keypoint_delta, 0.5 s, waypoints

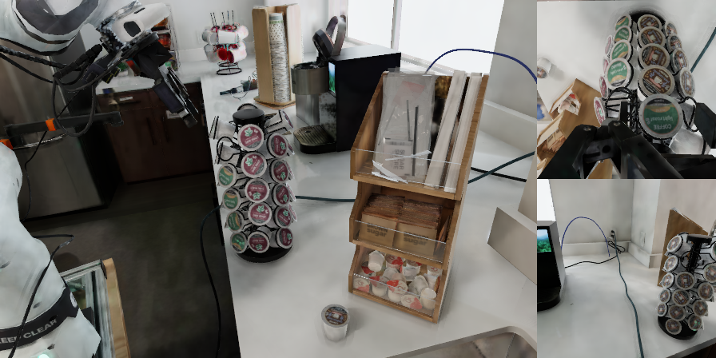R -173 225 682, 41 91 4, -16 3 99, 63. Camera 572, -4 48 87, 100 9 0

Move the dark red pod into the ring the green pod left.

R563478439455521519380519475
